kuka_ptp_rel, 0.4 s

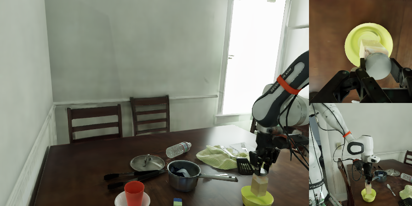R joints -26 -8 -18 -156 -1 149 -12, 289 -274 156, 1 0 -100, 50 87 1, 44. Camera 185 565 578, 60 -77 -22, -79 -62 3

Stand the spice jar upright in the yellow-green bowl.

PTP_REL {A1 -0.22, A2 2.84, A3 0.61, A4 -0.07, A5 1.98, A6 2.71, A7 -1.45}
GRIP(4.1)
